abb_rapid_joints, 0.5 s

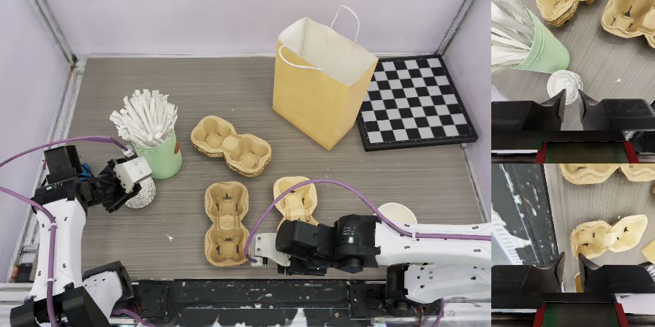R joints 78 66 43 -45 9 -13, 77 -97 88, 22 34 -91, 97 -4 22, 29. L joints 18 54 36 -43 42 72, 233 288 118, 54 -53 -65, -82 -50 -27, 26. Camera -176 23 951, 49 0 -87, 0 -100 -1
T_ROB_R: MoveAbsJ [77.9,65.6,43.0,-45.3,9.0,-13.1], vmax, fine, tool0;
T_ROB_R: g_MoveTo 29.4;
T_ROB_L: MoveAbsJ [18.3,54.5,36.5,-43.4,42.2,72.5], vmax, fine, tool0;
T_ROB_L: g_MoveTo 26.3;

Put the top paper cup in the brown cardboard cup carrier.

T_ROB_R: MoveAbsJ [73.0,53.3,50.1,-63.5,13.9,0.4], vmax, fine, tool0;
T_ROB_R: g_MoveTo 30.2;
T_ROB_L: MoveAbsJ [18.6,56.2,35.0,-42.8,45.2,73.7], vmax, fine, tool0;
T_ROB_L: g_MoveTo 26.1;
